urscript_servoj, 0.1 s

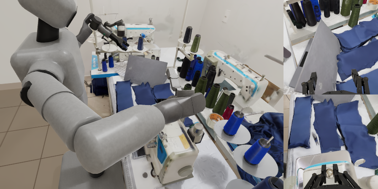R joints -82 122 67 -89 62 11 56, 436 -129 261, 2 75 -66, 99 -9 -7, 14. L joints 24 43 -56 -118 -15 60 -71, 361 425 310, 74 -33 -59, -39 -92 4, 72. Camera 194 -655 786, 19 74 -65, 97 -25 0
servoj([-1.4325, 2.1235, 1.1690, -1.5489, 1.0906, 0.1918, 0.9717]) # right
rq_move(207) # right
servoj([0.4153, 0.7436, -0.9795, -2.0622, -0.2594, 1.0396, -1.2336]) # left
rq_move(0) # left

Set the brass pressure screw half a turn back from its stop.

servoj([-1.3553, 2.0144, 1.1060, -1.7552, 1.1715, 0.3211, 0.7100]) # right
rq_move(239) # right
